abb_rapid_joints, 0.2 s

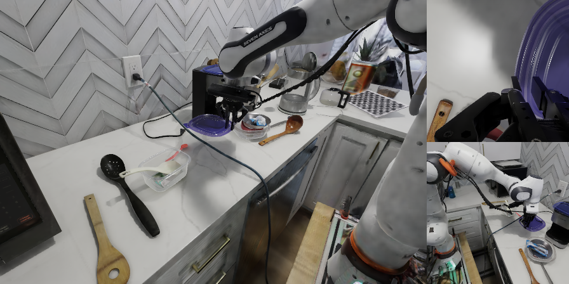R joints -7 2 -11 -120 3 124 61, 530 -158 89, 1 2 -100, 99 16 2, 20. Camera 157 495 478, 48 -70 -53, -80 -59 5
MoveAbsJ [-6.6,1.7,-10.8,-120.4,2.7,123.6,61.3], vmax, fine, tool0;
g_MoveTo 19.8;

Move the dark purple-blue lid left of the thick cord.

MoveAbsJ [-6.6,2.2,-10.9,-118.0,1.0,121.4,62.3], vmax, fine, tool0;
g_MoveTo 0.3;
